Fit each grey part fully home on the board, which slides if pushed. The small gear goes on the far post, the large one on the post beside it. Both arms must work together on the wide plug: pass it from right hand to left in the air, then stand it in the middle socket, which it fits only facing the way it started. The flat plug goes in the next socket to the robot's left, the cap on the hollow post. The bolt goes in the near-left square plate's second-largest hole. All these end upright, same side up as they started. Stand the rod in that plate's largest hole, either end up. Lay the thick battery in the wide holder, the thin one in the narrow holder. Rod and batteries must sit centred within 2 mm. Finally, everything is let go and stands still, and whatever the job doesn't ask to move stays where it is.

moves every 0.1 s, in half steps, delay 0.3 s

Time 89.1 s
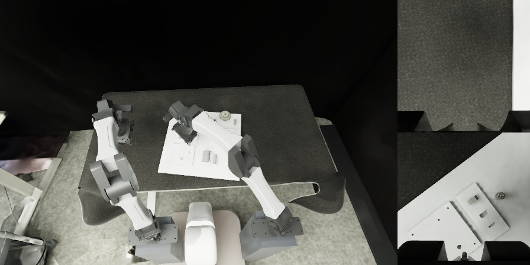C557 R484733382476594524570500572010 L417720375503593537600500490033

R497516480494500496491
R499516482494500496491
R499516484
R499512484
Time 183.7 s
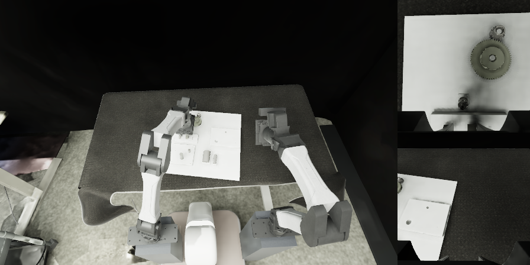C557 R564708373497570571600500504043 L480747402501592539599504487033

L508496494
L504496494
L502486496
L500476498504500498500
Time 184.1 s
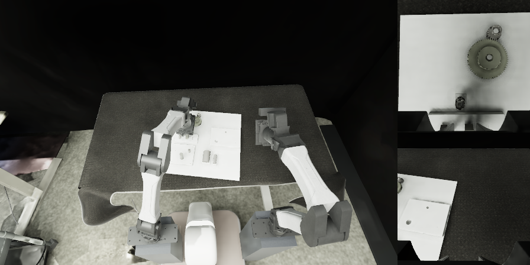C557 R564708373497570571600500504043 L481747401504592538599501487032

L502452504508500498500
L502430508514500497500
L502406510518502495500
L503384516524504495500
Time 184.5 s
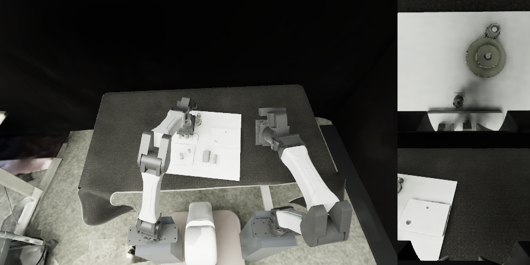C557 R564708373497570571600500504043 L481747401505593537599500487032

L484376507522514495500
L464380498520526495500
L447400488518538497500
L429420483516546499500
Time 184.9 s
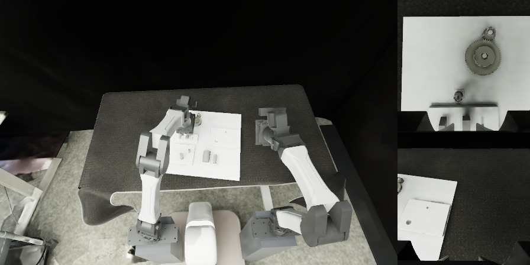C557 R564708373497570571600500504043 L482742400506592539599499486032

L419448470512550503500
L424466464508554504500
L430474459508556504505
L434472461510556502505
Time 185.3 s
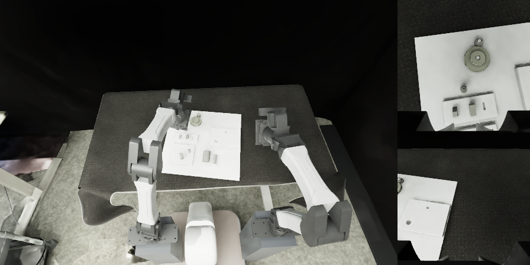C557 R564708373497570572600500504043 L476729399516589543595497470032

L432472461512554503500
L436472465512550501500
L449476474512540503500
L457480478512534503500
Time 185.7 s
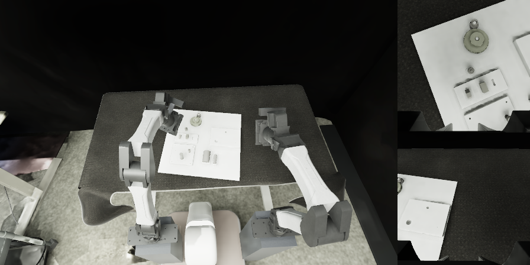C557 R564708373497570572600500504043 L464729392527589536584496446037

L463484478512526503500
L463484478510522502500
L465482480510516502500
L469482483510514502500
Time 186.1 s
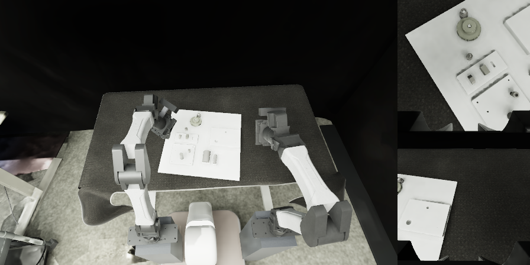C557 R564708373497570572600500504043 L458729390533588533575497434037

L473484483508510502500
L475488485508506502500
L477490485508504502500
L477490487508502502500
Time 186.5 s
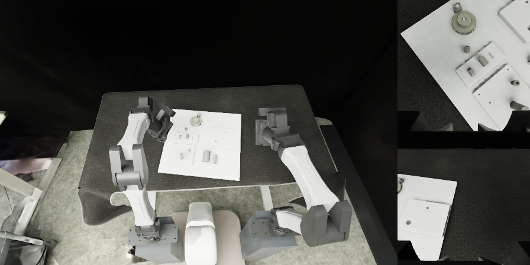C557 R564708373497570572600500504043 L454730388536588531569497428037

L480484493510500504500
L482478499510500504500
L484474499510500504500
L484474499510500504500
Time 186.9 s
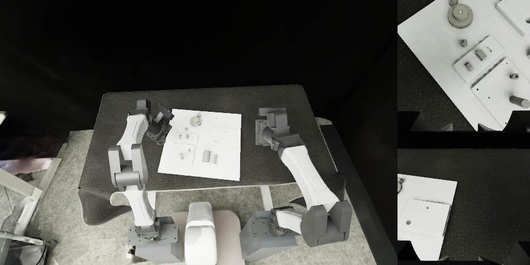C557 R564708373497570572600500504043 L453733386537588529568495427037

L484474499510500504500
L484474499510500504500
L484478499508500502500
L488490499
L492502498
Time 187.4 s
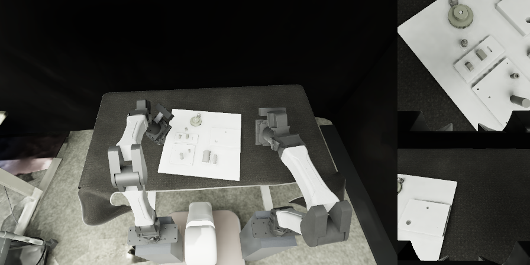C557 R564708373497570572600500504043 L453732386537588531568497427037

L498506498
hold
hold
hold
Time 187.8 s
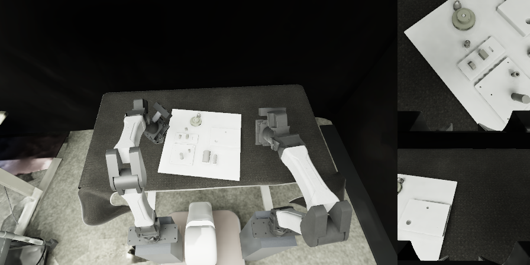C557 R564708373497570572600500504043 L451729386537587533568499427037

hold
hold
hold
hold
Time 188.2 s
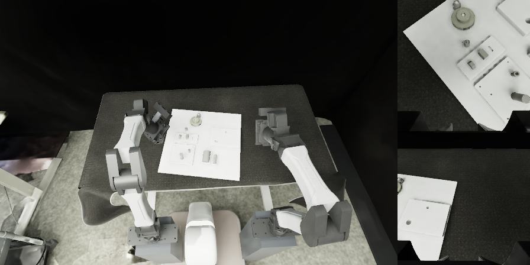C557 R564708373497570572600500504043 L451729386537587533568499426037

hold
hold
hold
hold
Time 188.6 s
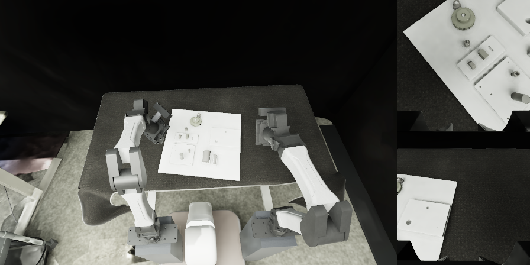C557 R564708373497570572600500504043 L451729386537587533568499426037

hold
hold
hold
hold
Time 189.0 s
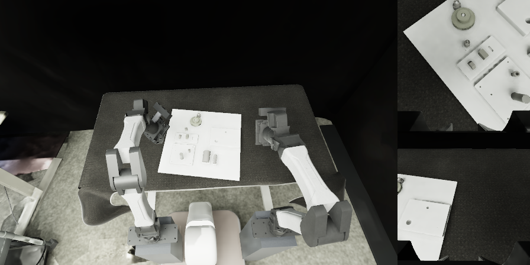C557 R564708373497570572600500504043 L451729386537587533568499426037

done
